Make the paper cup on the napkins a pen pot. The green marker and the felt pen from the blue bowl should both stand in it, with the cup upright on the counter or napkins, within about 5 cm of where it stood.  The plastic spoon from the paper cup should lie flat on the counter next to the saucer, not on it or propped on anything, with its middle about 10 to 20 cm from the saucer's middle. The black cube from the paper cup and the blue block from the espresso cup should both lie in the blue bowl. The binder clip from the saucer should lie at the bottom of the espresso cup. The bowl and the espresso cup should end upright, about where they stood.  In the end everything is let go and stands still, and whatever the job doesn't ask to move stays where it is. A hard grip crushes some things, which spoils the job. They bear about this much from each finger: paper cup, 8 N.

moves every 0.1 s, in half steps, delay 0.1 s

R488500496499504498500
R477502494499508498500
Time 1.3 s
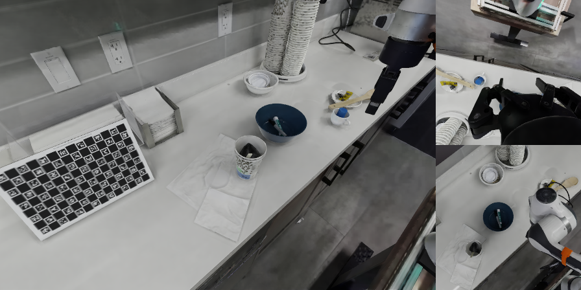C548 R601591369502599489439493421087e671495284

R447502485497516495500
R421504478497524495500
R415502480494524494500
R407504479494526494500
R406504481493528493500
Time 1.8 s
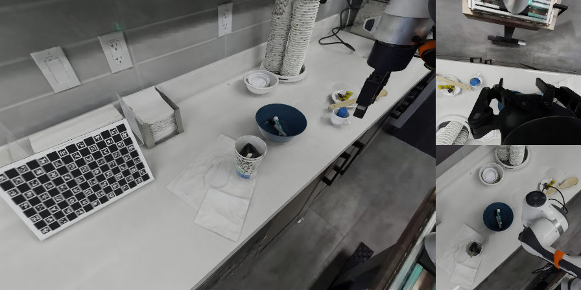C548 R592592365504599488431494428087e667494287

R400504479491532494500
R417504483492526496500
R416502481491526494500
R412502479491528494500
R404502474491532494500
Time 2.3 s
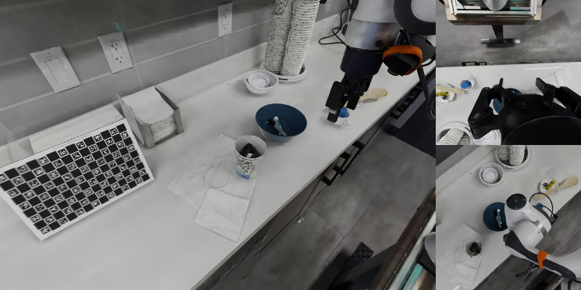C548 R575594361505599485419495441087e658493294

R420500476491526494500
R417502476490526492492
R414500475490528492492
R405500472488530493494
R421500475488524493500
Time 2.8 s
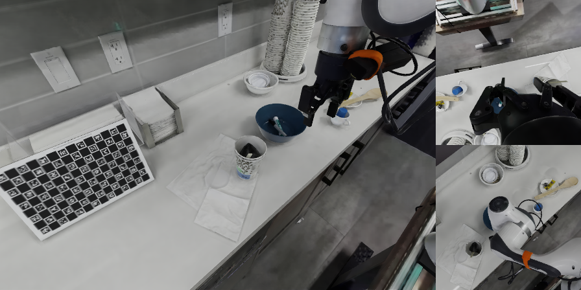C548 R562594357505598482411496454079e651494300

R419500475488526493486
R416500474488528493486
R406500471487530494489
R420500473487524494500
R419500475487526494486
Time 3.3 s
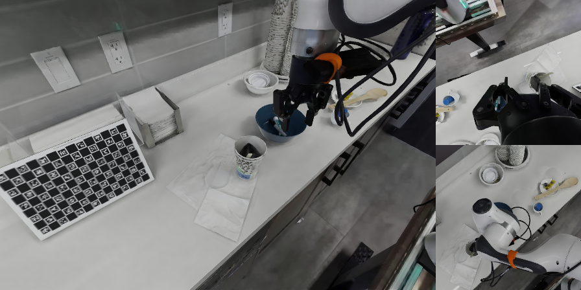C548 R545596353504597477405496471065e641496307

R416500474487528494486
R409500471487530494488
R420500473488524493500
R429500475488522493484
R435498478488520493485
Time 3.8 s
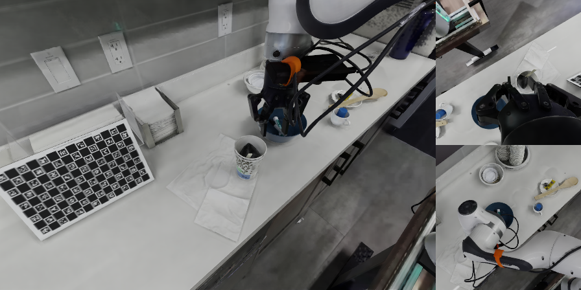C548 R531597349502596472401497485050e633499313

R444498480489518495485
R450496482489516495495
R460496483491514497500
R467496486491512497500
R477494487493510497500
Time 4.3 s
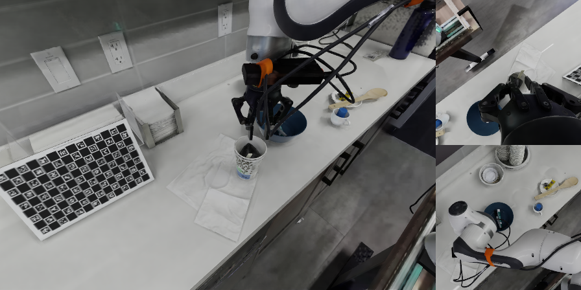C548 R522597347500595469400498494036e627502316

R480494487493508497500
R481494486493508497500
R480494484493508497500
R478494485493508497500
R482496488493506497500
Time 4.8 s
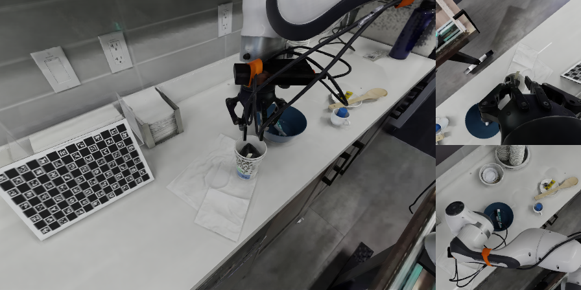C548 R520597346499595469400499498036e626503317

R488496489493504497500
R493496490493504497500
R496494491493504497500
R498494489493502497500
R498492489493502497500
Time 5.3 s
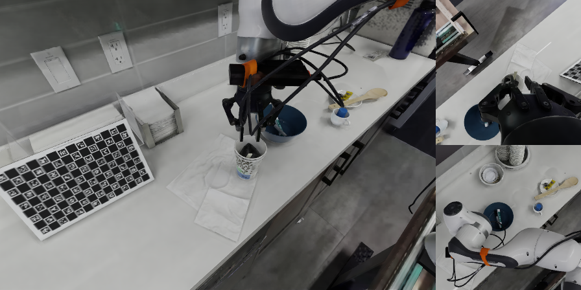C548 R518597346499595468400499500036e624503318

R497494492
R498498497
R499500498
hold
hold
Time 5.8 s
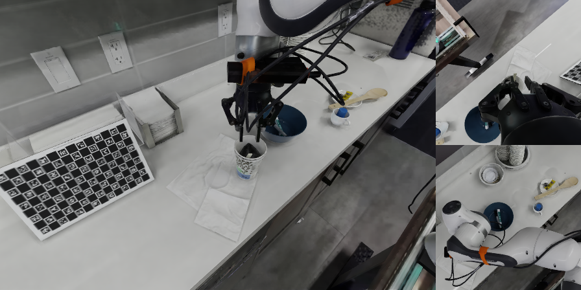C548 R518597345500594465400500500036e624504319

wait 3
R503506498503498501500
R504512495503496501500
R504528492503492501500
R508542490503490501500
R508546490503490501500
R507548493504490502500
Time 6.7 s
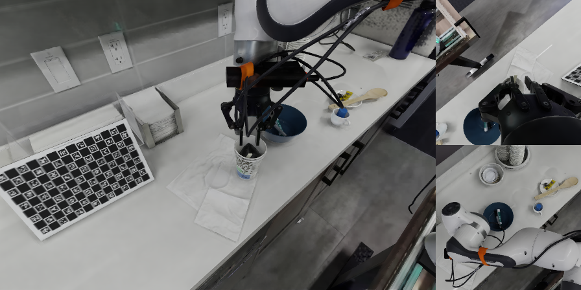C548 R518600342502593464400502498036e623504319

R505542497505492504500
R504536499505492504500
R506532501506492506500
R506530501506492506500
R504524502506494506500
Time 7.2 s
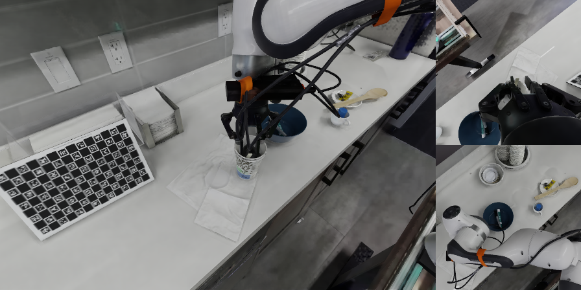C548 R518604341503593463400502496036e621505319

R504524499506494506500
R503524501506494506500
R503522501506494506500
R504518502505496504500
R503516505505496504500
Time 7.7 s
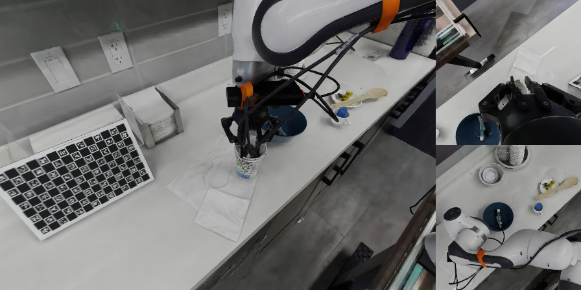C548 R518607340503593463400502496036e621505319

R503512505506496506500
R502512506506496506500
R503512505506496506500
R505508504505496504464
R507504503504496502464
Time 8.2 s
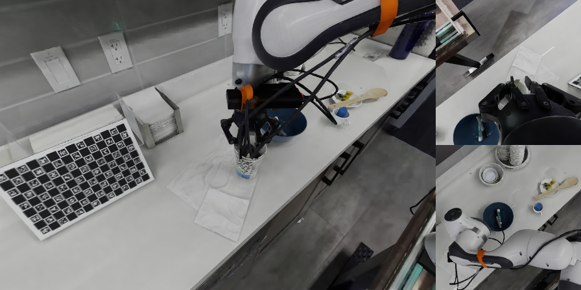C548 R518609341502593464400500495033e621505319

R507498503503498501467
R507496503504498499477
R507494503504500499487
R506496501502500499490
R503498501502500499490
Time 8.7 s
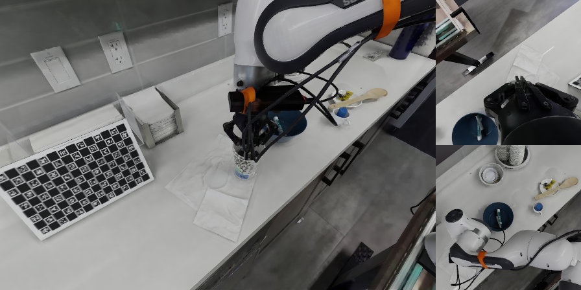C548 R518609341502594466400500494010e622505319

R501500502500500500490
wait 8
R500496500
R499492498
R500480493
R500468488
R501454480
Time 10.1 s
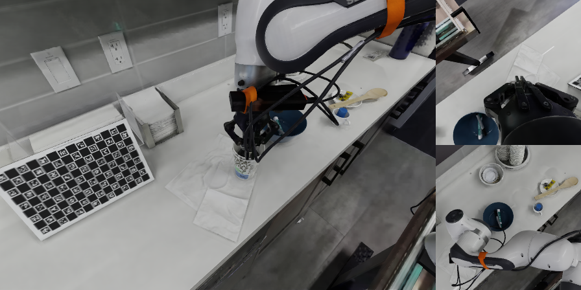C548 R519608341502594466400499493010e623504318

R502442474
R505432471
R505428471
R503416476497502495490
R502406482497504495490
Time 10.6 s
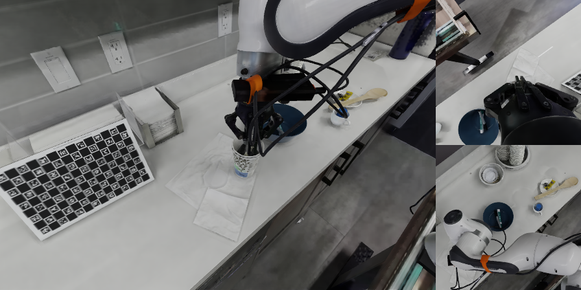C548 R519598338501595468400498492010e626502316

R502392496498504497490
R504382507498504497490
R521392536505510497490
R538406561511514495490
R552440579516516495490
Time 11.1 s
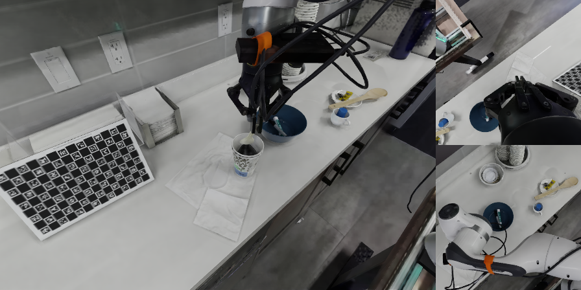C548 R520580342499596471400498496010e630500313

R559466583518518495490
R562484579520518494490
R551496555516514495490
R548506555517514496490
R547512557519516497490
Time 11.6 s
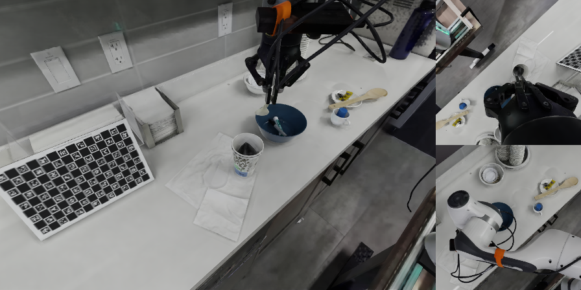C548 R529576356499598481400500504010e635498311

R552516569521518496490
R544512552515516497490
R545518554518516498490
R546526559519516497490
R550534565521518496490
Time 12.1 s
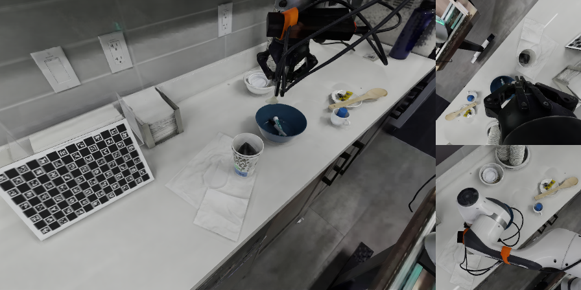C548 R537579369500600494401501513010e639496310

R542528549517516496490
R541532552517516496490
R543534555519516497490
R547538565521518496490
R540530550518514498490
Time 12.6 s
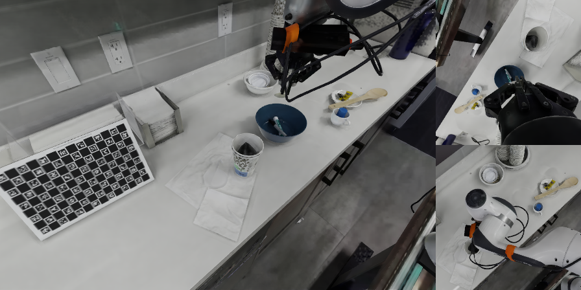C548 R544586380503600504402502521010e640496310

R542532554518516498490
R543532558519516497490
R547536565521518496490
R539530551517516496490
R540532553517516496490
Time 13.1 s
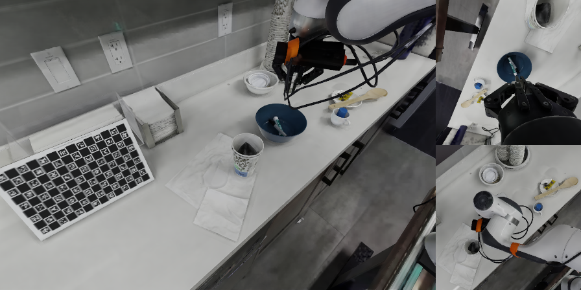C548 R552593391506599516404501529010e641496310

R540536560518516495490
R543542570520518494490
R534538559516514495490
R532542563516516495490
R532542567517516493490
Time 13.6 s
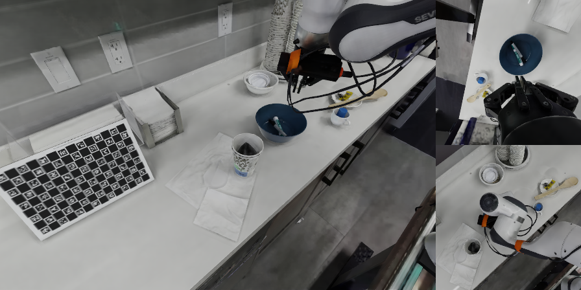C548 R561599402512596527407501538010e641496313

R537546574521518491490
R529540562516516492490
R530542564514516493490
R531544568516516492490
R536546580519518492490
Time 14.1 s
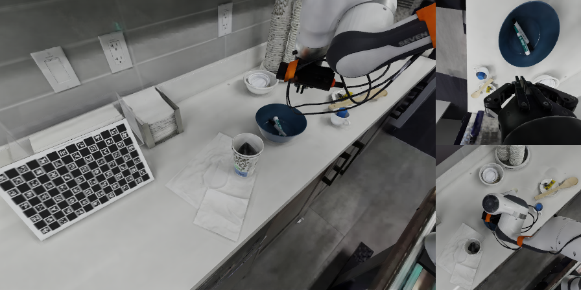C548 R569606413520591536411502546010e638498317

R526538569517514493490
R527540573517516493490
R529540577517516493490
R533542586519518492490
R523536576514514493490
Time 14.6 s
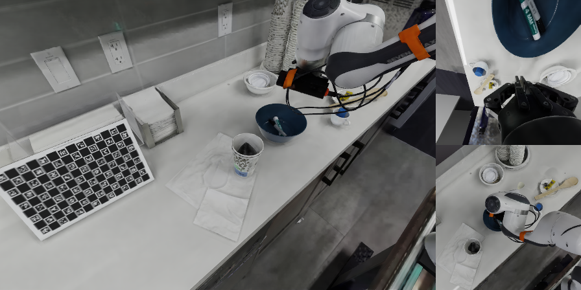C548 R577613424528586543416501554010e635501323

R524538580514514493490
R524540584514512493490
R530542593514512493490
R524536580513510494490
R525538582511510495490
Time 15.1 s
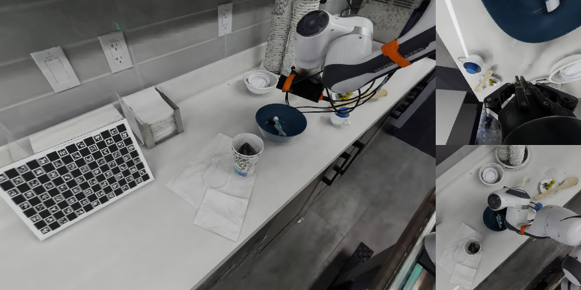C548 R584620434535581546419501559010e631505328

R527538585511510495490
R532540592511508495490
R525534582509508496490
R527538581509506496490
R522540577509506496490
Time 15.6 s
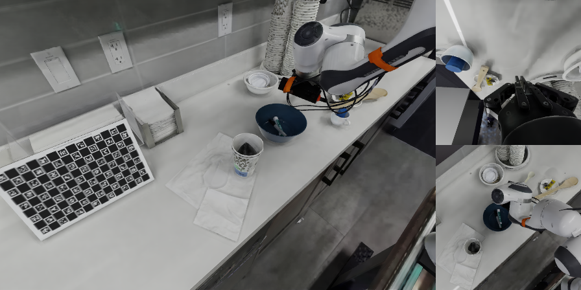C548 R592627446540578548422501563010e627510336

R520538573509506496490
R518536567509506496490
R511534560508504497490
R506532549508504497490
R501528542506502498490
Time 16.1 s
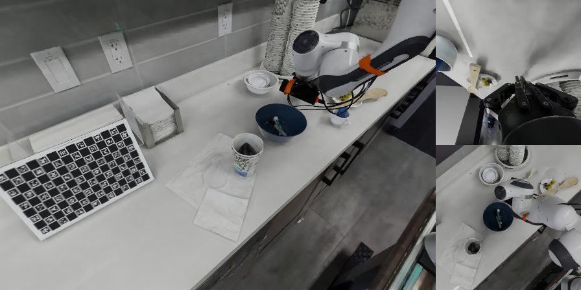C548 R597632453542576549423501564010e625515341

R500526536506502498490
R499522534
R500518533
R498518530
R496520527
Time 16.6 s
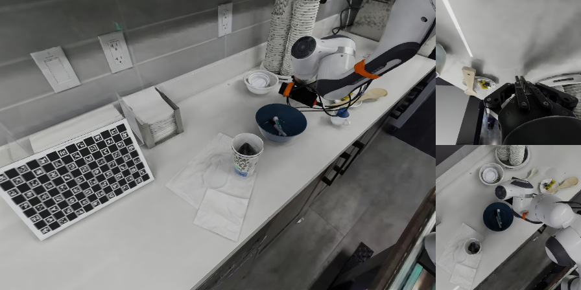C548 R598636456543575550424501565010e623518344

R495518525
R494514523
R495508522
R495504522
R495502522
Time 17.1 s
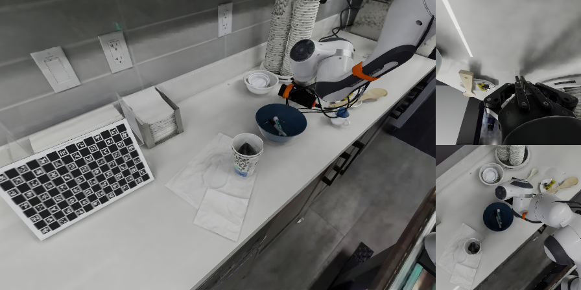C548 R598638457543575550424501565010e623519345

R496504519504502499520
R497504514502502499520
R500504507502502499520
R501502502500500500511
hold
